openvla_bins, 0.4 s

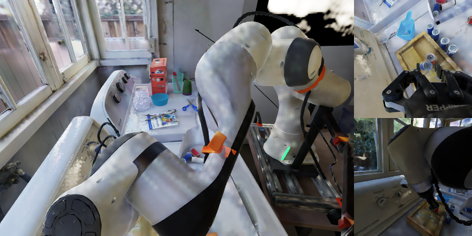R -103 231 508, 3 33 94, 88 43 -18, 42. Camera 558, 0 -84 -54

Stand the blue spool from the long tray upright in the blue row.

128 129 132 128 128 128 125
